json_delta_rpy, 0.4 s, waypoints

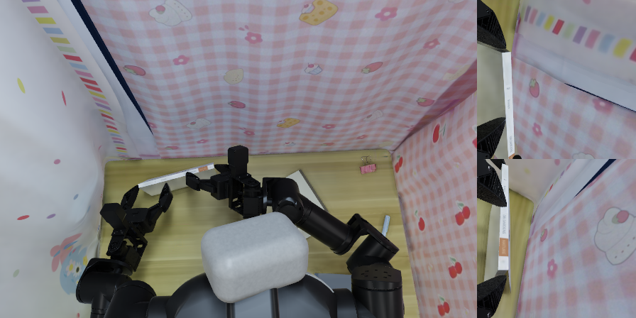R 411 129 187, 56 58 -60, 35 -81 -46, 92. L 377 271 176, 90 -18 -40, -6 -95 31, 92. Camera 51 11 1298, 33 0 -94, -4 -100 -1

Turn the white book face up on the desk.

{"right": {"position": {"x": 2.4, "y": 11.1, "z": -4.9}, "rotation": {"roll": 3.8, "pitch": -16.6, "yaw": 3.4}}, "left": {"position": {"x": 13.2, "y": -15.4, "z": -2.1}, "rotation": {"roll": 1.0, "pitch": -13.4, "yaw": 0.3}}}
